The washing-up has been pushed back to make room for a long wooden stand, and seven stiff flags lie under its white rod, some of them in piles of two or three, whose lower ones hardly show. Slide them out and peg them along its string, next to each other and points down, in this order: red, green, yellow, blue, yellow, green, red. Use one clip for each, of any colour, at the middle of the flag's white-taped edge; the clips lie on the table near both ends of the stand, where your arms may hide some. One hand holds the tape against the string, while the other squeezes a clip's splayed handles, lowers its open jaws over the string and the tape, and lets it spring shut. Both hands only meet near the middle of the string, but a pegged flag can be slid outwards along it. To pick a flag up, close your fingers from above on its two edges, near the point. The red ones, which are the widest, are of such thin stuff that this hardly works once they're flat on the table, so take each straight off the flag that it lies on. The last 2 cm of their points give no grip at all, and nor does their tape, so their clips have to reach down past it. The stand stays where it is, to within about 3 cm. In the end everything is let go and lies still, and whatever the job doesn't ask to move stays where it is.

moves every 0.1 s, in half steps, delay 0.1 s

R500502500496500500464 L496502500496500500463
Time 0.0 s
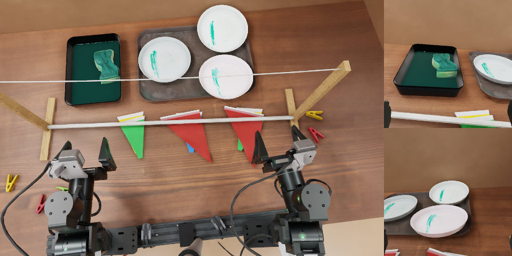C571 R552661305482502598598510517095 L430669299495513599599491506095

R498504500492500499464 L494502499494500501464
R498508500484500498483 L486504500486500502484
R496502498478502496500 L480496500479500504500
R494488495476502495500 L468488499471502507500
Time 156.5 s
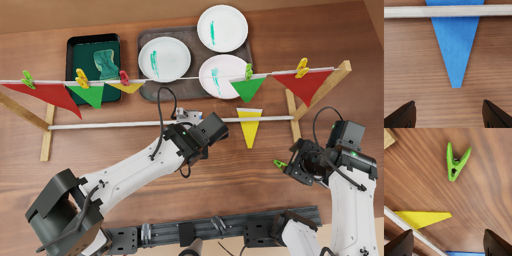C571 R567691290476594526450511414055 L496692301498595530600501502054

R535540476472530499500 L513506495
R528534479478524498500 L510504497
R522524484484516496500 L508506499
R518518486486510497500 L508504499
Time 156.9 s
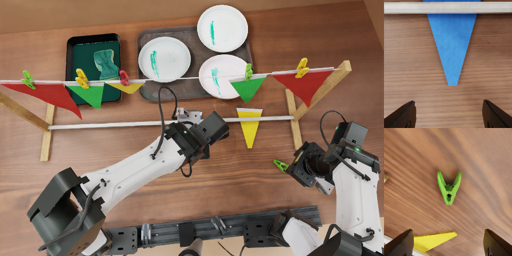C571 R571696288477595520438502422055 L497692301499596529600500503054

R516516486486506497500 L506504499
R515514488488506497500 L504502498
R515514488488506495500 L504500498
R513512487488504495500
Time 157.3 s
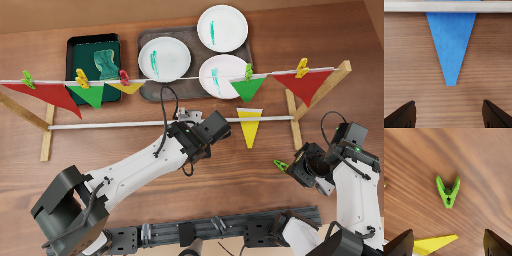C571 R571696288477595519436501423055 L498693301498596528600500504054

R511510491490504497500
R509506493494502497500
R504502496
hold
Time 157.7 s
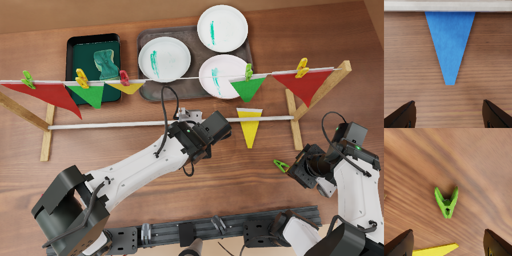C571 R573698286479597516435498424055 L498693301498596527600500504054

hold
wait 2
R500510502 L500506502496502500500
R500522504502496502500 L500514504492502499500
R498548504502494504500 L501530512480502498500
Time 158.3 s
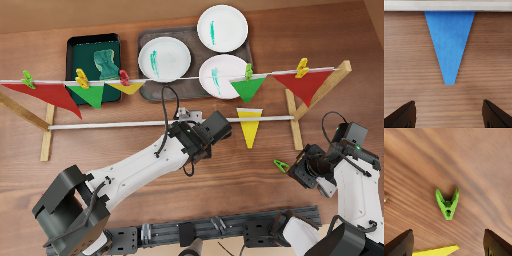C571 R573698287480597516435499424055 L498693301499596527600500504054

R494568499501492506500 L500544518472504499500
R488560495499492506500 L499554526464504496500
R487544493499494506500 L499554524462504496500
R488524497502494504500 L502540516470506495500
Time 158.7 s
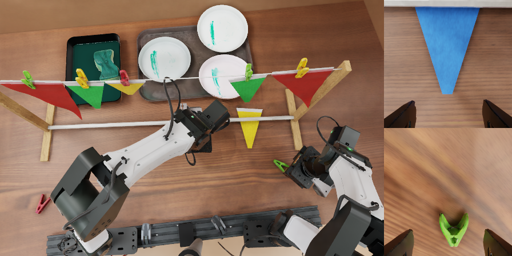C571 R574708287480597516436499423055 L498700304498599512600502504054

R488518499502494504500 L505534509481506492500
R488514499502496504500 L506528505487506493500
R488514499502496504500 L502526504488504495500
R488514499502496504500 L499524506492502497500
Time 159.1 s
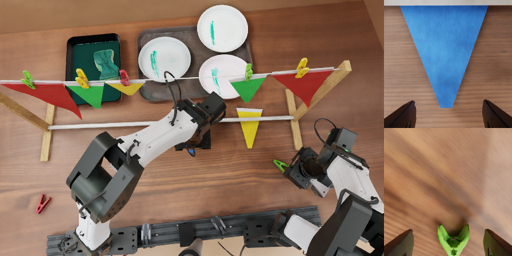C571 R574710287480597516436499423055 L499706305499600501600501503054

R488514499502496504500 L497520506
R488512499502496504500 L497518506
R488510499500496504500 L497518508
R488506499502496504500 L494520503
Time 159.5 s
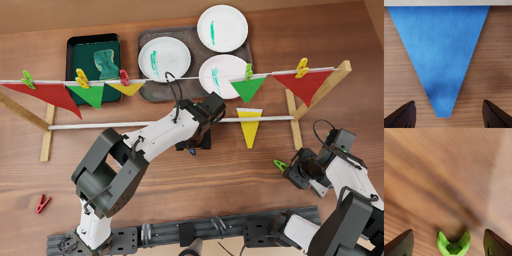C571 R574711287480597516436500423055 L499709305500600499600500502054

R488506499502496504500 L490524501
R490504501502496504500 L488524499
R490504501502496504500 L486522497
R490502501 L485518494
